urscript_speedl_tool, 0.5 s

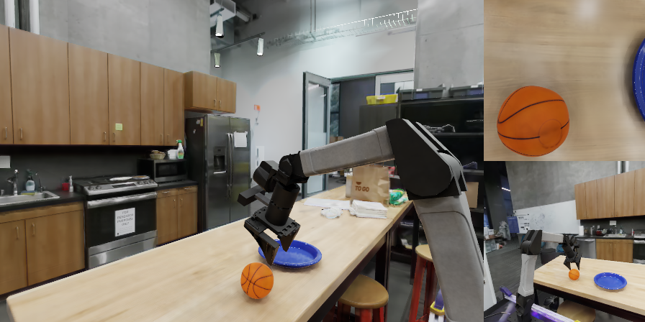R 102 289 649, -22 90 38, 64 -16 75, 72. Camera 406, 0 7 100, 100 -2 0

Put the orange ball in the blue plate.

speedl(in_tool([0.001, -0.023, 0.024, 0.05, -0.06, 0.16]), a=5)
rq_move(0)
